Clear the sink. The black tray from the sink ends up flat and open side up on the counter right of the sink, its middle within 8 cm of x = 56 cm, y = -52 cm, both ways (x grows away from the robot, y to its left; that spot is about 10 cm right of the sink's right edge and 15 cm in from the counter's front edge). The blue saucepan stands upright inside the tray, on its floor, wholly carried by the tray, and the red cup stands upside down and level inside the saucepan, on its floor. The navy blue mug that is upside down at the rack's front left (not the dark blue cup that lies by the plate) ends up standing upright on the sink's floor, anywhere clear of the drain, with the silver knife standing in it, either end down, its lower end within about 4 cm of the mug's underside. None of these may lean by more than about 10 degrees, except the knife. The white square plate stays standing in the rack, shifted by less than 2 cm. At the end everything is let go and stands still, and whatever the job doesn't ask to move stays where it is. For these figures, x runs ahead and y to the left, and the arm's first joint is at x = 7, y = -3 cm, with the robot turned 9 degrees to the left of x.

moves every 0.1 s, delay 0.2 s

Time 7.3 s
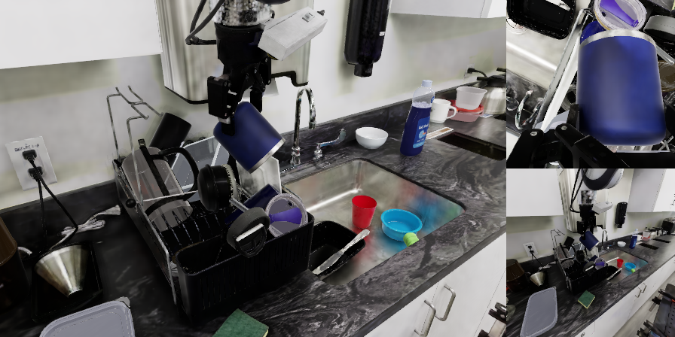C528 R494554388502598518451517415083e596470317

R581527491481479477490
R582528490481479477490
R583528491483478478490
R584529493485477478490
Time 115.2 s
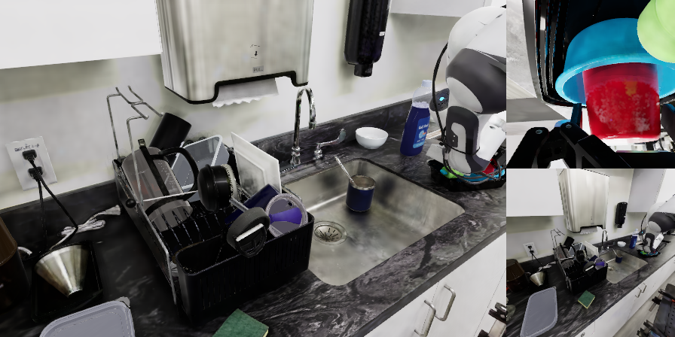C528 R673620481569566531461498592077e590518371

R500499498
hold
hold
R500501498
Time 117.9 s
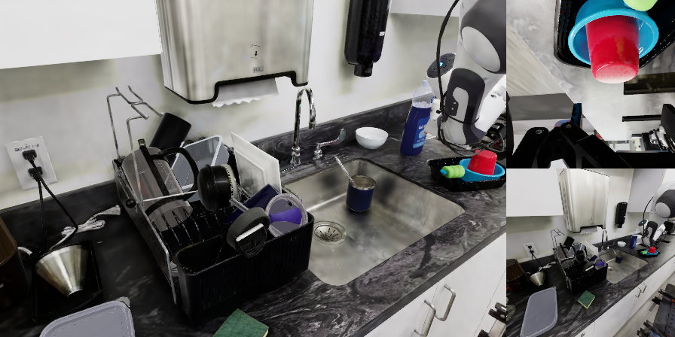C528 R664599476568567530460499592077e586502360

hold
hold
hold
hold
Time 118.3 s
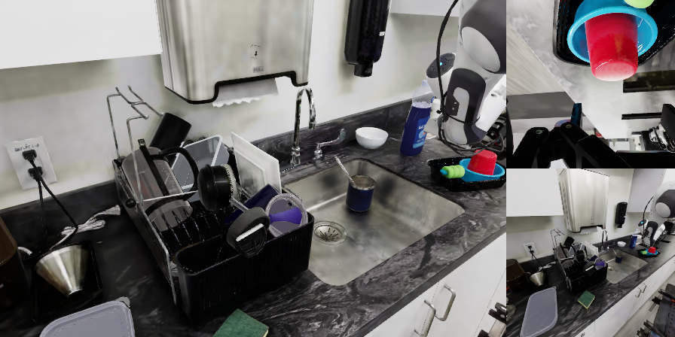C528 R664599476569566531461498592077e586502360

hold
hold
hold
hold
hold
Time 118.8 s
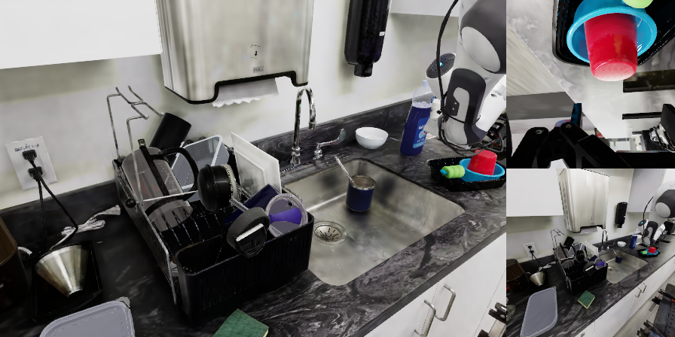C528 R664599476569566531461498592077e586502360

hold
hold
hold
hold
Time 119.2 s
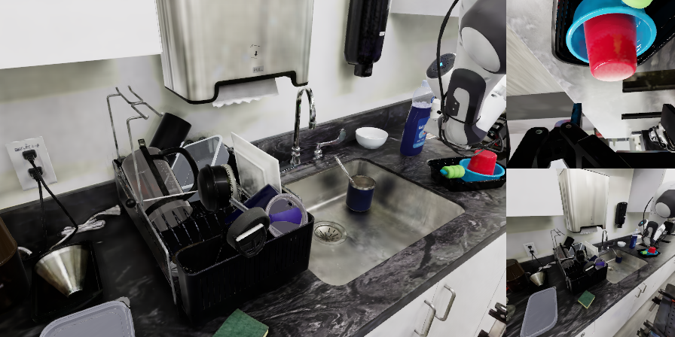C528 R664599476568566531461498592077e586502360

hold
hold
hold
hold
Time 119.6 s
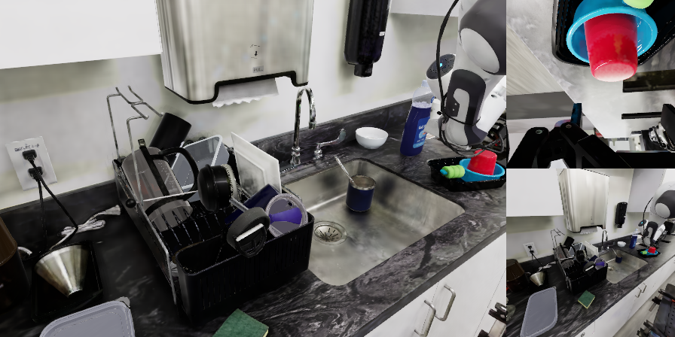C528 R664599476569566531461498592077e585502360

hold
hold
hold
hold
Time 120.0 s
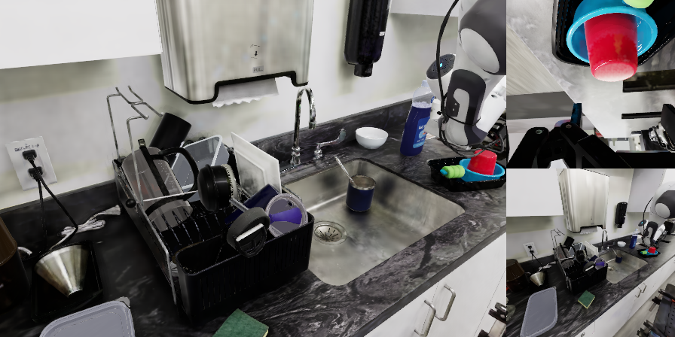C528 R664599476569566531461498592077e585502360

done
